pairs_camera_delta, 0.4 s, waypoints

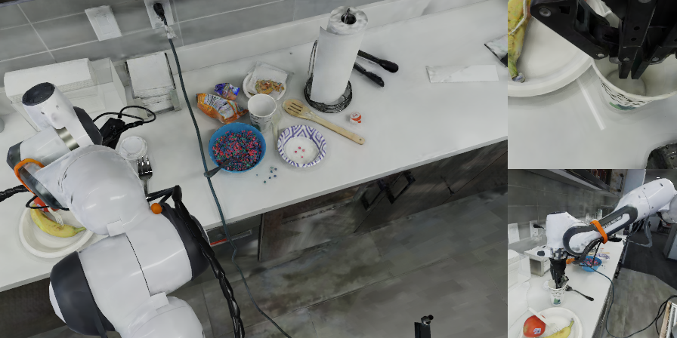R -436 8 1054, 1 47 88, 17 -87 46, 8. Camera 1037, 0 -45 -89

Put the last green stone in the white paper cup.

position x=-2 y=+0 z=+8 rotation rx=+1.3 ry=-0.8 rz=+0.1 grip=+15
